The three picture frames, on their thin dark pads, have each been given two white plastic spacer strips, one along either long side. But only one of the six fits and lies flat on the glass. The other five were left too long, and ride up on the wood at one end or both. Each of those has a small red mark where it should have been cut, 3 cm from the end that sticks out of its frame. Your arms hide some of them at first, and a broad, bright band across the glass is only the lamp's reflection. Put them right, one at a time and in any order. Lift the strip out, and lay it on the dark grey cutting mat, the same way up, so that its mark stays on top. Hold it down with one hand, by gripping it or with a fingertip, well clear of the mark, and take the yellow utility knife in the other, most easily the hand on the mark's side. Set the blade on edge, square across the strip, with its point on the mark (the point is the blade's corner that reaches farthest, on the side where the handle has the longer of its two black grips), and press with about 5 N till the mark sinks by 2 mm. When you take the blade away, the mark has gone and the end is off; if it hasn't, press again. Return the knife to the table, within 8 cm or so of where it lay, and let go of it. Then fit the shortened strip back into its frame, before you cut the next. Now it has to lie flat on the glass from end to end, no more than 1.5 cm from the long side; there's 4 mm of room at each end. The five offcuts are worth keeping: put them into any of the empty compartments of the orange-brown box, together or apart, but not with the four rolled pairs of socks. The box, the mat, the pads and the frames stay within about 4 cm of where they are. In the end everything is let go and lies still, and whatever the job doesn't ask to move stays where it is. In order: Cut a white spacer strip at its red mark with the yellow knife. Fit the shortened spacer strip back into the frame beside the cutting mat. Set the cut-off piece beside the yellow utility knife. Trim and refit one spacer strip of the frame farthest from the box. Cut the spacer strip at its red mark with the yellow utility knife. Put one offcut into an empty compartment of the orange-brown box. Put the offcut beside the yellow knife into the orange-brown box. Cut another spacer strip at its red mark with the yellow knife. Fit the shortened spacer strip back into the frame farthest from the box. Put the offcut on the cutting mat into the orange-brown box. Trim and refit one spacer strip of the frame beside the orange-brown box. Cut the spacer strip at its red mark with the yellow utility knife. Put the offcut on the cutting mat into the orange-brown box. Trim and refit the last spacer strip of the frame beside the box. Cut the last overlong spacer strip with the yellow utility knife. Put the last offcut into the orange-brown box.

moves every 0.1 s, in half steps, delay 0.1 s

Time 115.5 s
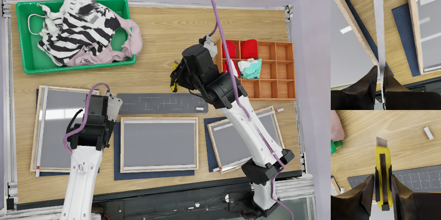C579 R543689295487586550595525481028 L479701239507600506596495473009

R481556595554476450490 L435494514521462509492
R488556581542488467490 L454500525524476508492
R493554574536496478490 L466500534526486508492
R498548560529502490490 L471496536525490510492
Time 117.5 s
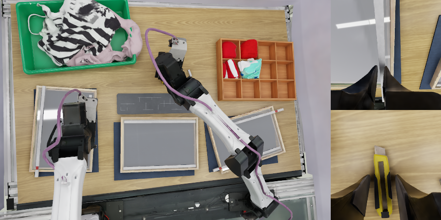C579 R538711309499571571600502499042 L468704239499599516600502495009

R502498498 L506496502
R502490496 L506496502
R500472498 L504496502
R500456498
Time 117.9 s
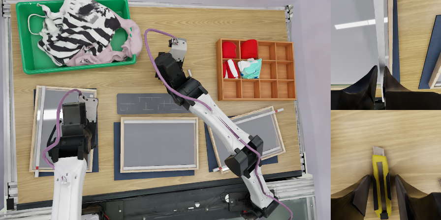C579 R538712309500571571600502499042 L469704240501599517600500494009

R502434496498498500500
R505420492496494498500
R513426479491484491500 L498500496
R522434467485476485500
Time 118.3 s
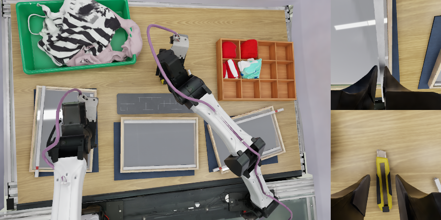C579 R538704310499570572600502500042 L469703240501599517600500494009

R534456448476458476491
R540452439470444474491
R545440429468426476492
R551430421468414476500
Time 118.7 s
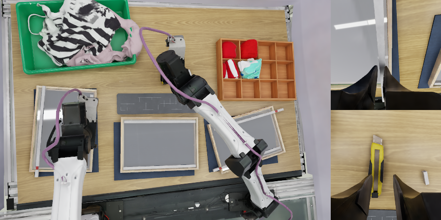C579 R541704303497578563598489518034 L469703240501599517600500494009

R560430420467406480500
R558434420469398484500
R556446414471394490500
R557456406470390494500
